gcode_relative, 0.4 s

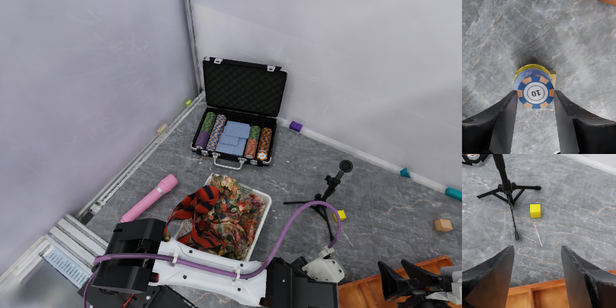R 350 -260 178, 80 57 -19, 57 -82 -1, 50. L 203 -93 75, 43 -24 -87, -49 -87 1, 38. Camera 65 -2 786, 48 29 -83, 52 -86 0

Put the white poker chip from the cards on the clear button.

T1 G91 G1 X0.0 Y0.0 Z0.0 A0.0 B0.0 C0.0 S50.3
T2 G91 G1 X0.4 Y0.1 Z-1.3 A0.0 B0.0 C0.0 S0.0
